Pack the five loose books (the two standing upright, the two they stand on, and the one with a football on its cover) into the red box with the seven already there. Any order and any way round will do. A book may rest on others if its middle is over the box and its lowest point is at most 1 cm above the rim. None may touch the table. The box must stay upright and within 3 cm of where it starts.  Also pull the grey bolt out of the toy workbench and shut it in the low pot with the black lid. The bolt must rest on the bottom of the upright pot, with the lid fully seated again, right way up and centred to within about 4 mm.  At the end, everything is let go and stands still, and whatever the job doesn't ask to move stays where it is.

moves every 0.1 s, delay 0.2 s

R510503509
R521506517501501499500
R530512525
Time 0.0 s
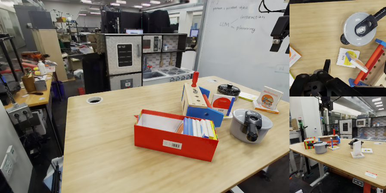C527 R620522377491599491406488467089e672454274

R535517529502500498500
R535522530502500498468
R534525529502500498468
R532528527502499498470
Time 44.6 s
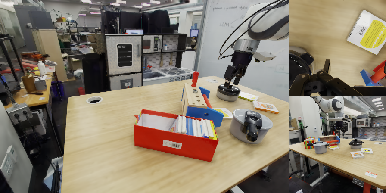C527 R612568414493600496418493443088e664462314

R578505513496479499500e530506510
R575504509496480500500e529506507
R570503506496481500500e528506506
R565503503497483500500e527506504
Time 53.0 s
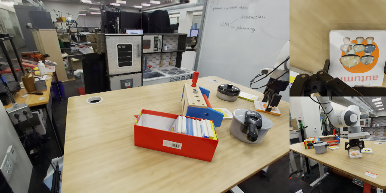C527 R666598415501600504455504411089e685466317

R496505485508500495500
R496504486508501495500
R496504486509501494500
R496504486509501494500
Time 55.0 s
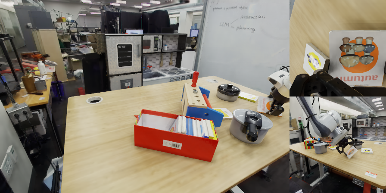C527 R664592410527578557466563430089e669458304

R496502490511501494500
R496502490511501494500
R496502489511501494500
R496503489511501495500
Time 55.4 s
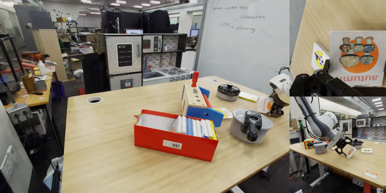C527 R664591409532568566470573439089e667457302

R495503489510500495500
R495503490509500496500
R496504491505500498500
R496505493
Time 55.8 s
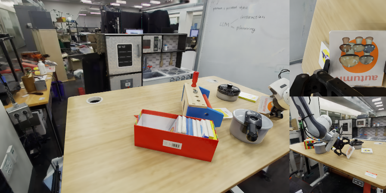C527 R663590408537558573474581448089e664457301

R496505494
R496505495
R496505495
R496505495
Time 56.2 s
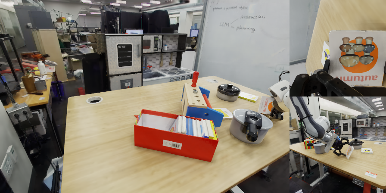C527 R663590407538555575476583451089e664457301

R496505496
R496505496
R496505496
R496505496
R496505496
R496505496
R496505496
R497505498500500500496
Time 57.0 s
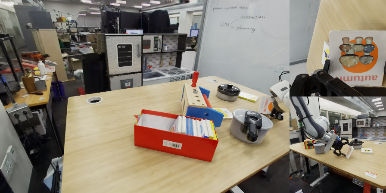C527 R663590406538555575475584451089e663457300

R498505500
R498504500500499500491
R498503499499500501495
R498502499499500501491
R500500500500500500495
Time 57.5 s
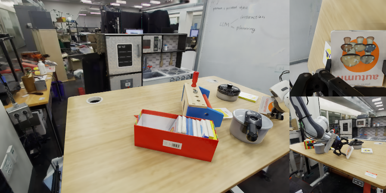C527 R663588406538553576476585452082e663457299

R500500500500500500495
R500500499
R500506501
R500506501
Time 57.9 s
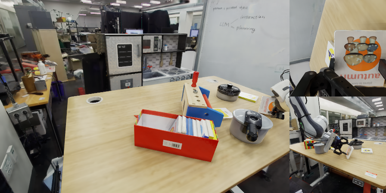C527 R663587406538552576477585453074e662456298

R500508501
R499510501500501502500
R499509501500501501495
R499508501500501501495
R499507500500500501495
R498507498
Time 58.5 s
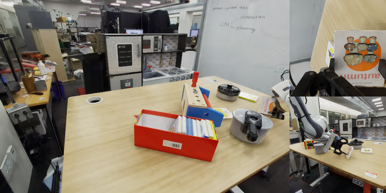C527 R663587406538551577477586454074e662456298

R498508498499500501495
R498507497500501501495
R498507497
R498509496
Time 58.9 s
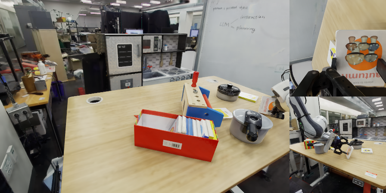C527 R663586406538550578478587455067e661456297

R497508496499501501495
R497507495
R497507495499501500500
R497509494
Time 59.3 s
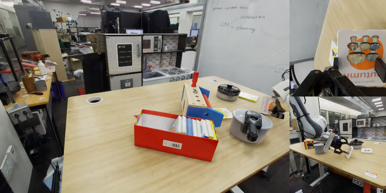C527 R663585406539548578478587457062e661456296

R496508494499501501500
R496507493
R495506492
R495505491
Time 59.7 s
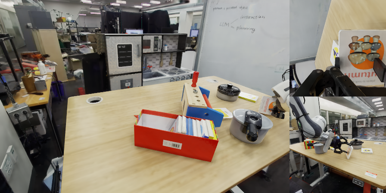C527 R663585405539547579479588458060e661456295

R494505489
R493504487
R492504485
R491504485
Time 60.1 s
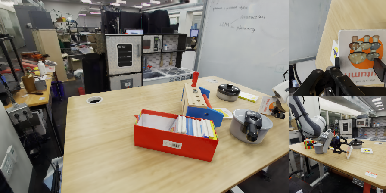C527 R663584404539547579479588458060e660456294

R491505484
R491505484
R491505484
R491505484498501502495
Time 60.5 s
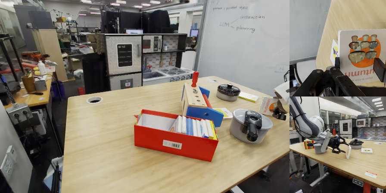C527 R662584402539546579479589458060e658456292

R491505486498501502495
R492505488497501502500
R493506490497501502500
R494505493497501502500
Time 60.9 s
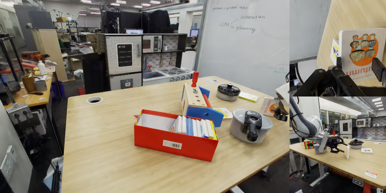C527 R660583399539546580480589459055e657455288

R495501495497501502500
R496498496497501502500
R496491497497501502500
R497485498497501502500
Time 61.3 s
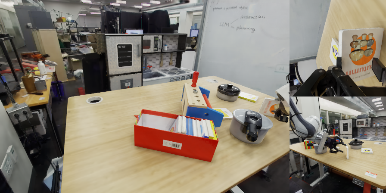C527 R660583397539546580480589459055e656455287

R498474500
R499463502
R499454505494499502505
R498449505488499505505
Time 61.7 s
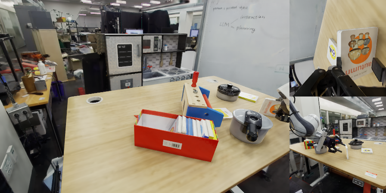C527 R659582395539550578476587456055e654455282

R498455508484498507500
R498460513483497508500
R499470517482496509500
R500480517481496510500
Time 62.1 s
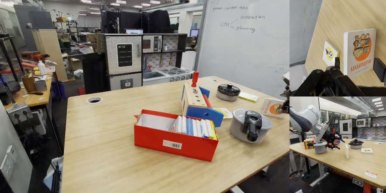C527 R659575393537564568469577444060e652456271

R500487516479496511500
R498492514477495512500
R497497514476495512500
R497498515476495512500
